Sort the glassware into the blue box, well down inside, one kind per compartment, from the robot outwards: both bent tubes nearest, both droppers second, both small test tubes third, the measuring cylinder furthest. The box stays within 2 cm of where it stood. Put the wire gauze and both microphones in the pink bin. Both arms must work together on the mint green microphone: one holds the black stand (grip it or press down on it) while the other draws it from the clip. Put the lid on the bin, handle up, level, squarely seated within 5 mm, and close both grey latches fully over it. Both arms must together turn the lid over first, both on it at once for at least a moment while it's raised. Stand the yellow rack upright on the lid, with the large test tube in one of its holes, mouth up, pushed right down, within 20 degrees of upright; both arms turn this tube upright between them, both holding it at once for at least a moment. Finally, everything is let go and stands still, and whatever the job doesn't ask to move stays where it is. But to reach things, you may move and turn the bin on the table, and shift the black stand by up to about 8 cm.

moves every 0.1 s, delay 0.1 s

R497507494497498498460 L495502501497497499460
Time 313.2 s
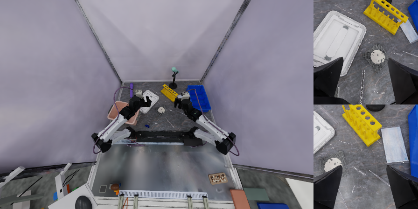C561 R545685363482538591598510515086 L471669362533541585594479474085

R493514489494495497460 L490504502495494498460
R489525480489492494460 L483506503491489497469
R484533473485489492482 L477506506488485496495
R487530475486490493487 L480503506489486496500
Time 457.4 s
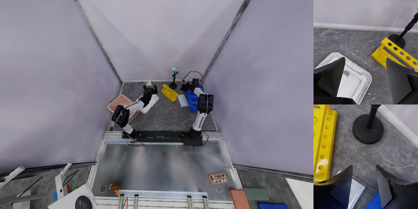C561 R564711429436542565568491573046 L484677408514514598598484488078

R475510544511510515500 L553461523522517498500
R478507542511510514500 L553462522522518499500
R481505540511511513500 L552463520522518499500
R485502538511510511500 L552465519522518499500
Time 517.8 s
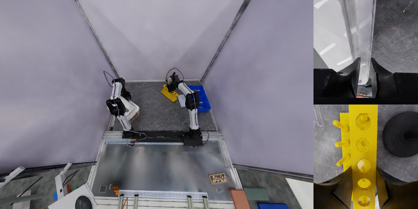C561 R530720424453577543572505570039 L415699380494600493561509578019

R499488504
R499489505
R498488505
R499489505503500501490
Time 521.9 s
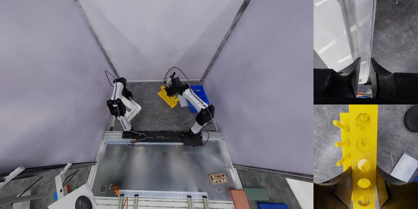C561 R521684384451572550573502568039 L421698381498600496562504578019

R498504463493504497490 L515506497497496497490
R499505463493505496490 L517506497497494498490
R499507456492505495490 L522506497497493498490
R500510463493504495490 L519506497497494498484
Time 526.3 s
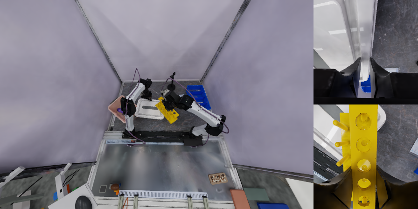C561 R514670341458576549578503562039 L472700380500600492512508599016

hold
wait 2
L498493499
L495487499
L490484499
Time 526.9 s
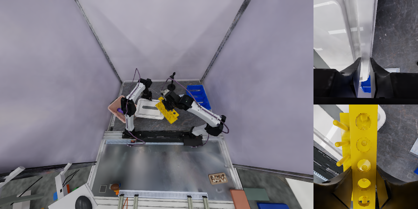C561 R514670341458576549578503562039 L472699380500600492512508599016

L485484498500502500490
L471490497499506501490
L458493498499510501490
L450493498500513500490
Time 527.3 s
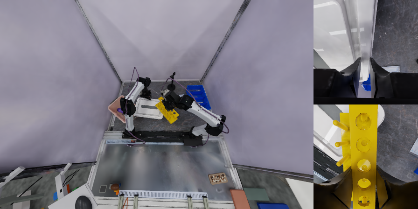C561 R514670341458576549578503562039 L469696380500600492514508599016

L447493495501515500490
L460493491501514500490
L461492490502515500490
L459492492502516500490
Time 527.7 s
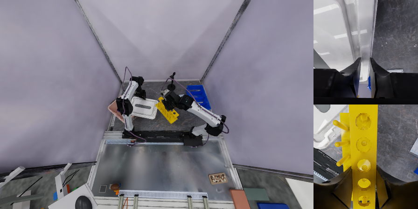C561 R514670341458576549578503562039 L455695381500600490523509597016

L464494492502514501490
L458495493502514501490
L456495491502515501490
L464495491502514501490
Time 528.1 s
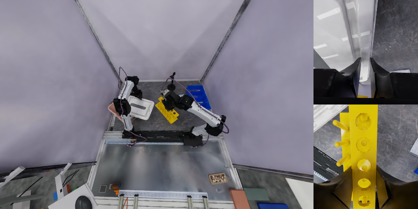C561 R514670341458576549578503562039 L445695381500600491533509594016

L459494492502514501490
L457494492502516502490
L464495492502514502490
L461494493502513502490
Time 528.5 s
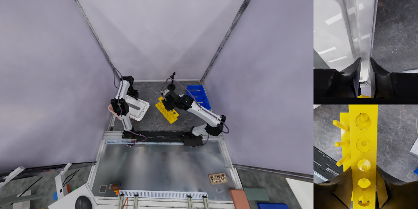C561 R514670341458576549578503562039 L434694381500600491543508590016

L463494493502513502490
L464494494502513502490
L472494495502510502490
L475494496502509503490
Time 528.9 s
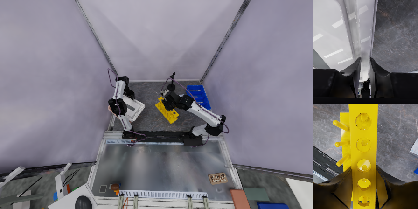C561 R514670341458576549578503562039 L425694381499600491551508585016

L479494497502509503490
L479495497502508503490
L478495498502506503490
L479497498501505503490
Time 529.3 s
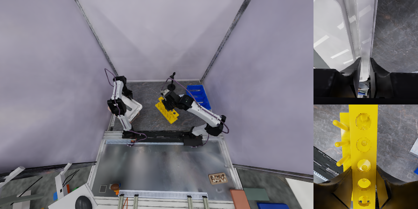C561 R514670341458576549578503562039 L421693380499600492557507582016

L484497498501504503490
L485498498501504503490
L484499498500504502490
L483499499500504502490
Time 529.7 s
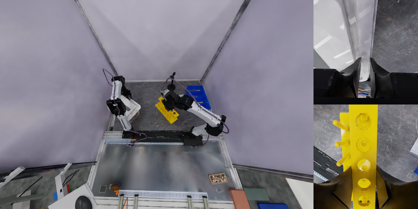C561 R514670341458576549578503562039 L418693380498600493560506580016

L484499499500503502490
L488501499500502503490
L491502499500502503490
L492502499
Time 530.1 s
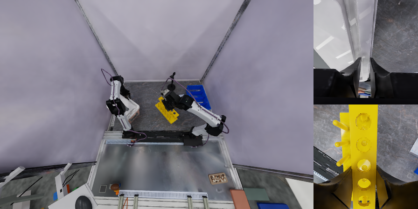C561 R514670341458576549578503562039 L416692380498600493561506579016

L492502499
L492501499
L493502499
L494501500
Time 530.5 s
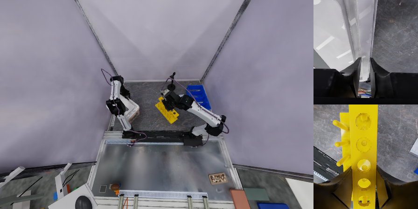C561 R514670341458576549578503562039 L415692380497600493562507578016

L496501500
L498501500
hold
hold
